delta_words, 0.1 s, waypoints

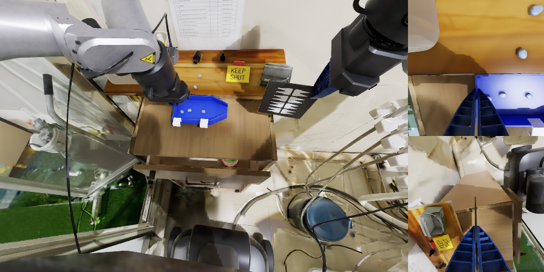R 204 318 232, -10 99 8, -27 5 -96, 3. L -133 447 311, 1 99 17, 100 0 -9, 3. Camera 444, -8 91 40, 100 9 0

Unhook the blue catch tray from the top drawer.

R left 1 tipaway 0 close 3 L away 2 tipaway 0 open 23
